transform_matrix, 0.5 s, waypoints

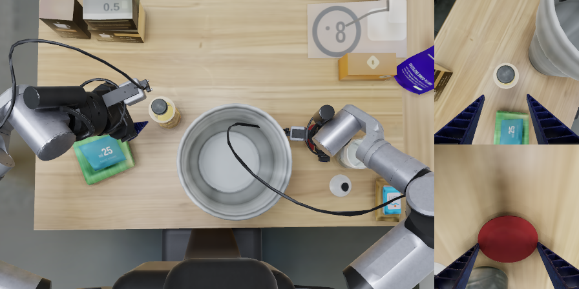R 358 -365 17, 0 -8 -100, 100 -9 1, 91. L 406 154 293, 21 -46 -86, -91 -42 0, 67. Camera 278 -12 1111, 5 -2 -100, -1 -100 2
right matrix: 0.092 0.996 -0.001 0.358 0.993 -0.092 -0.076 -0.365 -0.075 0.006 -0.997 0.017; gripper: 0.091
left matrix: 0.362 -0.908 0.214 0.406 -0.780 -0.420 -0.464 0.154 0.511 0.001 -0.859 0.293; gripper: 0.067

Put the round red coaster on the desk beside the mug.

right matrix: 0.092 0.996 -0.003 0.357 0.993 -0.092 -0.077 -0.365 -0.077 0.004 -0.997 0.013; gripper: 0.084
left matrix: 0.362 -0.908 0.213 0.406 -0.780 -0.420 -0.465 0.154 0.511 0.002 -0.859 0.293; gripper: 0.066
